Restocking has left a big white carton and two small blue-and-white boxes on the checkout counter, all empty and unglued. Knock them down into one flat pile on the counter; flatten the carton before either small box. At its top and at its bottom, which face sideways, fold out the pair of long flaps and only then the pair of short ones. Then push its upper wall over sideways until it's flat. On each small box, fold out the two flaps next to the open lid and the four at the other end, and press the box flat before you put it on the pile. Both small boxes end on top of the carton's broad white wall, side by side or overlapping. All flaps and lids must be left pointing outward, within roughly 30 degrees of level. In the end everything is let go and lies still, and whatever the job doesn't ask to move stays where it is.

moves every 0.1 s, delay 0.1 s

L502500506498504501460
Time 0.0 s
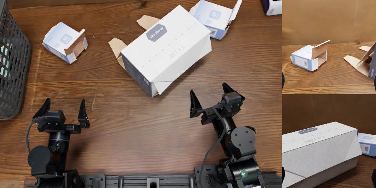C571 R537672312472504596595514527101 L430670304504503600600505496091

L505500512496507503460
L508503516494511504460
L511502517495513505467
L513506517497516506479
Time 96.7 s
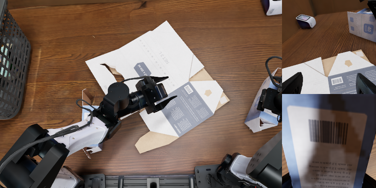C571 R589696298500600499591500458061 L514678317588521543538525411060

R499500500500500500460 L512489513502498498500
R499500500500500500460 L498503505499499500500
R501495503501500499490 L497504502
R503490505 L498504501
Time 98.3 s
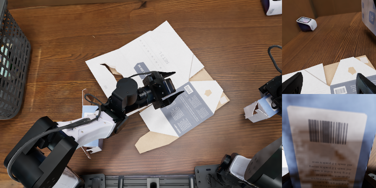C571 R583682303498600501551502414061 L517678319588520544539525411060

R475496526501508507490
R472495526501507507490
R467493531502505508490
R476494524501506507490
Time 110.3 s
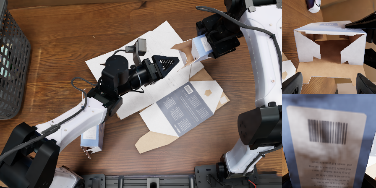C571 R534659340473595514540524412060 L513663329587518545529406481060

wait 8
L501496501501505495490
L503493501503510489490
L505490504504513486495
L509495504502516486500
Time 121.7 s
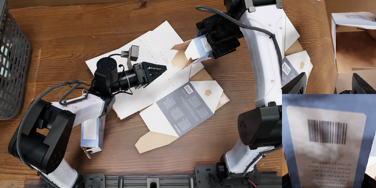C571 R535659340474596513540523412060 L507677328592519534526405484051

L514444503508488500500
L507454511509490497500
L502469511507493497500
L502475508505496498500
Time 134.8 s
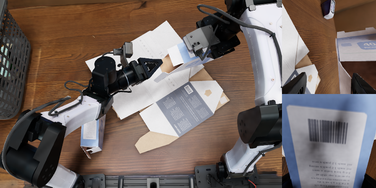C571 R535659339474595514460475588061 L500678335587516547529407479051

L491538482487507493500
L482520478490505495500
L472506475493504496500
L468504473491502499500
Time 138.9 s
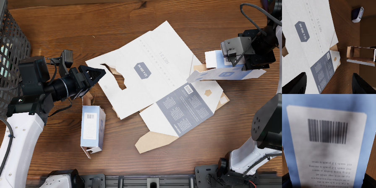C571 R569674333486599508493491599061 L454666321568552552558419507051

R534521497494511495500 L465502508504497513500
R536518499495511495500 L464502507504497514500
R540515502497512494500 L459500504504496514500
R548515504498514493500 L452499504504495516500
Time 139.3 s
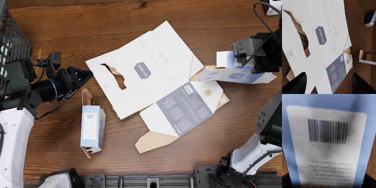C571 R579679332489599505504495600061 L443669321559560553566425511051

R550516503497515492500 L450499504504496517500
R550515503497515492500 L450500504503496518500
R550515502497514492500 L450501503503497518500
R549516502496514492500 L450502502502496518500
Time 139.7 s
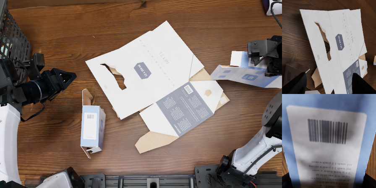C571 R592684332494600503518499598061 L428671321548568556574435516051

R548518501496515493500 L449502502501496518500
R547519501496515493500 L449502501501496518500
R532525497497511495500 L467494501503498515500
R518530495499507497500 L485487500505501512500
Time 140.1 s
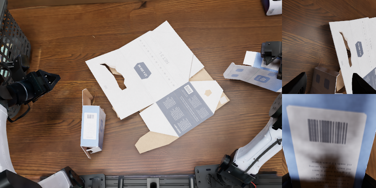C571 R605691332498600501532500595061 L414673321534574557582447520051

R504527488506503496500 L495485500505501508500
R498521480512502494500 L496485501504501506500
R496508475518502491500 L496486501504500505500
R496512472518502492500 L496488501504500504500
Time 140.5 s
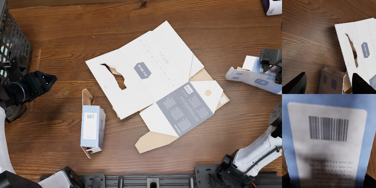C571 R604695329504599516533483593061 L414672320533575558584449518051

R496518471517501493500 L497489501503500504500
R495522472515500494500 L497489501503500504500
R496524477508500497500 L497490501503500503500
R497528481508499496500 L498493501502500502500
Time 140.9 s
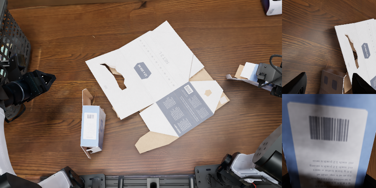C571 R602695323513590542532456584061 L413670321531574559585451517051

R498531484510499495500 L499497500
R498528484506499497508
R496520485504499498500
R499508491506500497495
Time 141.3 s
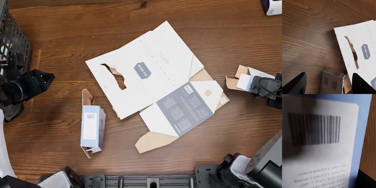C571 R601704319516585550529448580059 L413669321531574560586451517051

R499505492507500496495
R499505492506500497495
R499506491506500497495
R499506492506500497495
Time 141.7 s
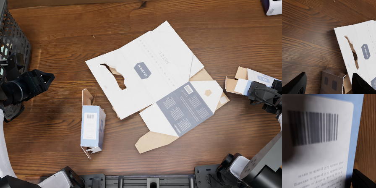C571 R601706317519580557527440575052 L413669321531574560586451517051

R500505493505500498495
R500503494502501499495
R501503495500501499495
R502502496500502499495
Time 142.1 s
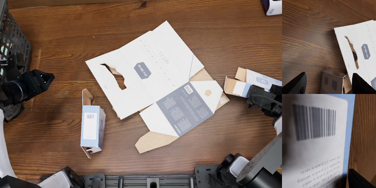C571 R600706317519577561525436573045 L413669321531574560586451517051

R502502496500502499495
R503502496500502499495
R503502496500502499495
R503501497499502499495
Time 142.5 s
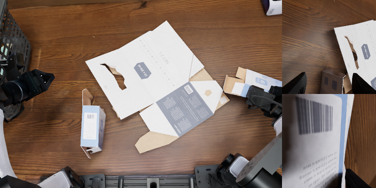C571 R600707316519577561526436573039 L413669321531574560586451517051

R503501497499502499495
R503500498499501499495
R502500499499501499495
R502500499500501499495
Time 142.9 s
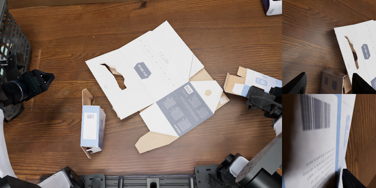C571 R600707316520577560526436573031 L413669321531574560586451517051

R501500500500500500495
R500500500500500500495
R500500501500500500495
R500500500500500500495
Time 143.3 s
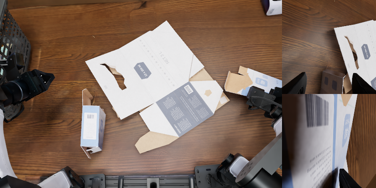C571 R601706316521577560526436572025 L413669321531574560586451517051

R500500500500500500495
R499502500500500501495
R499503499499500501495
R498504499499500501495
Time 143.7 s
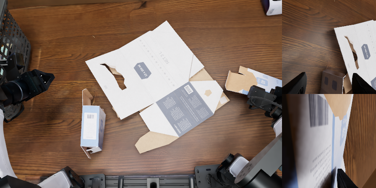C571 R601705316522576562525435572021 L413669321531574560586451517051

R498505498498500502495
R498505498498500502508
R498506498
R498505498
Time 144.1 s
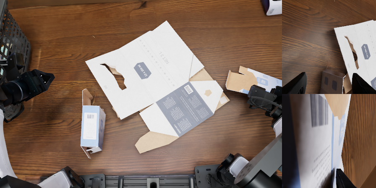C571 R601705316522575562525434571020 L413669321531574560586451517051

R498494499506500499490
R499482499513500496490
R491477499518499495484
R484474500521498495490
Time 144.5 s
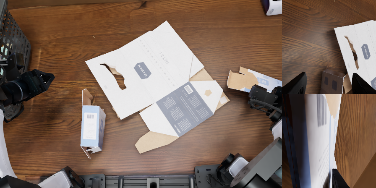C571 R602701316526567569522426564007 L413669321531574560586451517051

R479472503522496495494
R479463510525494494495
R476461514524494493495
R470465515521495494495
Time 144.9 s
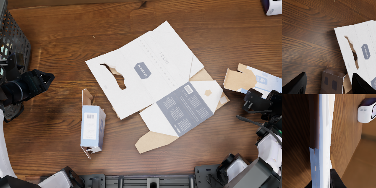C571 R597695316529550582515413547006 L413669321531574560586451517051

R462474519516494497495
R461478520511495499495
R463482520508496499495
R466478522508498499495
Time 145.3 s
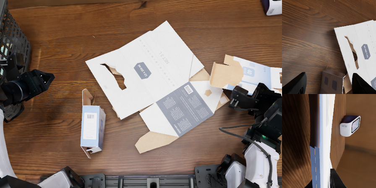C571 R580691323520541589509409540006 L413669321531574560586451517051

R469478524508499499495
R471474526509500499495
R481474522508501499495
R479471522510501499495
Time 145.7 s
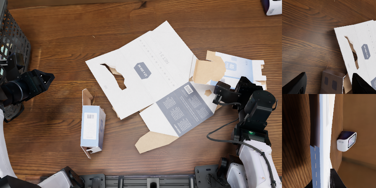C571 R570692327516542589507409542006 L413669321531574560586451517051

R473467526512499498495
R465468528512498499495
R477470522510500500495
R477470522511500500495
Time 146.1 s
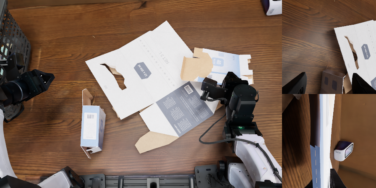C571 R560691332513540591503408540006 L413669321531574560586451517051

R472469525512499500495
R462470528511497501495
R474471522510499502495
R473471521511496503495
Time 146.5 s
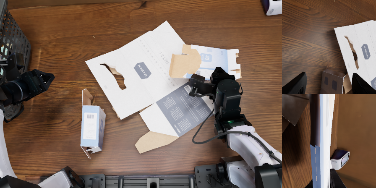C571 R550691337509538592500408538006 L413669321531574560586451517051

R467471523511491503495
R456473526509486503495
R464473522508488503495
R460473522509486504495
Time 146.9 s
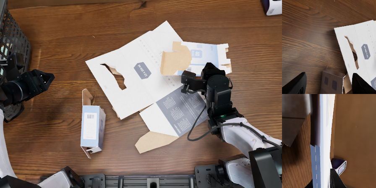C571 R543690341502537593498407537006 L413669321531574560586451517051

R455473524509483503495
R450475525509481503495
R447475525509480503495
R445475524508479503495
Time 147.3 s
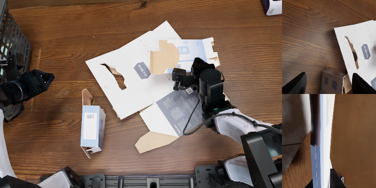C571 R530691348487536592495407536006 L413669321531574560586451517051

R447476523508479502495
R446475521509477503495
R447476518508477503495
R454477513508480503495
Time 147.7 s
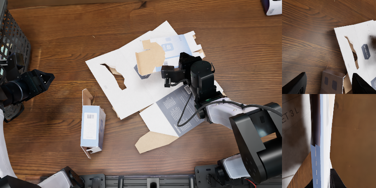C571 R520691352473536589490407535006 L413669321531574560586451517051

R459475512508482503495
R463475512508485502495
R465474513509486502495
R468475511508488502495
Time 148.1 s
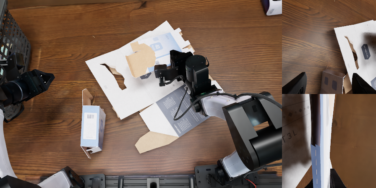C571 R512691355462535585487406533006 L413669321531574560586451517051

R472476509508489502495
R474475509508490503495
R475476508508491503495
R475476508507491503495
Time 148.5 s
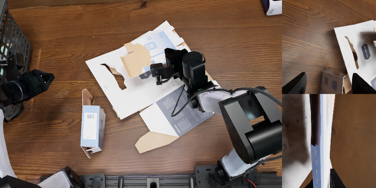C571 R508692357457535583485407532006 L413669321531574560586451517051

R475475508508491503495
R477474508508492503495
R481476506507493502495
R483476505507494502495
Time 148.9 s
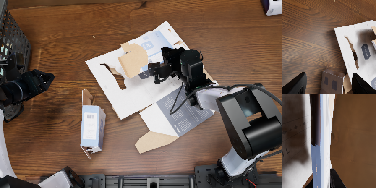C571 R506691358454535582485406531006 L413669321531574560586451517051

R484475505507494502495
R485476505507495502495
R485476505507495502495
R488480503506496502495
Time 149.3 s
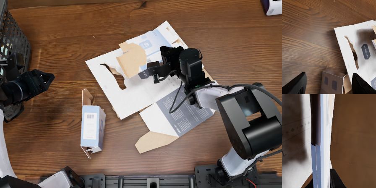C571 R504689358452533581485406529006 L413669321531574560586451517051

R493486501505497501495
R497489501504499501495
R498492501
R499493501
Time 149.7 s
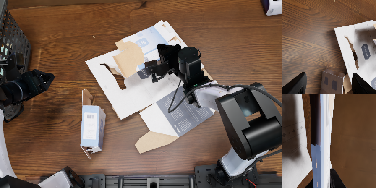C571 R502687359450530581484405526006 L413669321531574560586451517051

R500494501
R501496501
R501496501
R501496501
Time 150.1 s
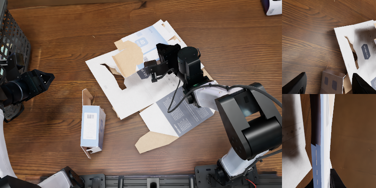C571 R501687359449529581485404525006 L413669321531574560586451517051

R501497500
R501497500
R501498500
hold
hold
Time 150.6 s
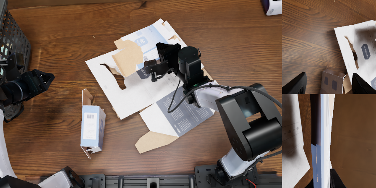C571 R501686359449529581485404524006 L413669321531574560586451517051

hold
R503515499499500500495
R505530498498501500495
R507544495495501498495
R505561498490500496495
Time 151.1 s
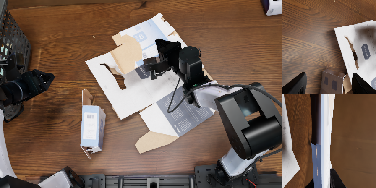C571 R501686360448522583487403518006 L413669321531574560586451517051

R502558502491500497495
R501546504494500498495
R502538504495500498495
R502530504496500498495
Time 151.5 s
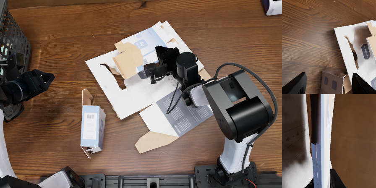C571 R500696361449525582486403521006 L413669321531574560586451517051

R503528503496500498495
R503528501496500498495
R504528501496500498495
R504528501496500498495
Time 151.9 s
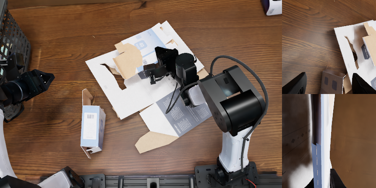C571 R500698362449525582487403521006 L413669321531574560586451517051

R504528501496500498495
R504527500495500498495
R504524500495500498495
R504521499496500498495
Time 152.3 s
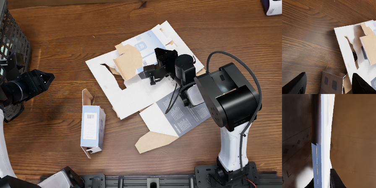C571 R500701363449525582486403521006 L413669321531574560586451517051

R504520499496500498495
R504520499496500498495
R504520499496500498495
R504520499496500498495
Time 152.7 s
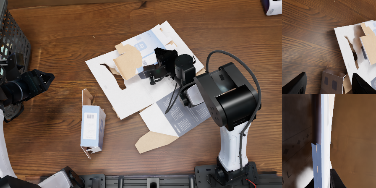C571 R500703363449526582486404522006 L413669321531574560586451517051

R503516498496500499495
R502509499
R502504499
R502503499
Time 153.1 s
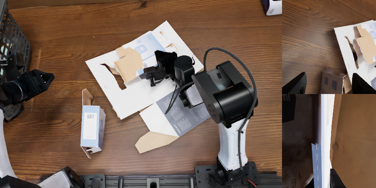C571 R500705362449528581485404524006 L413669321531574560586451517051

R502502500
R502501500
hold
hold
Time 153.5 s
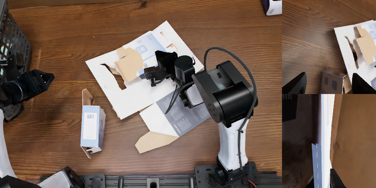C571 R500706362449529581485404524006 L413669321531574560586451517051

hold
hold
R496493503494501495540
R493486507488501491540
R493475508488501490540
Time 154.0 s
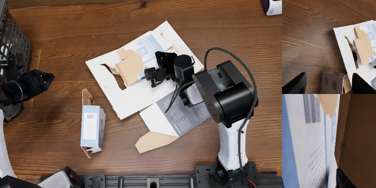C571 R501710362452545575478411540049 L413669321531574560586451517051

R495471506490501489520
R498478500490500488511
R499480496489499488500
R501482492489498488500
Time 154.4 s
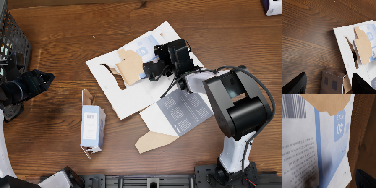C571 R502709361459565564469424557063 L413669321531574560586451517051

R502482490489498488500
R504482487490498488500
R506481485491498489500
R509484480496497493500
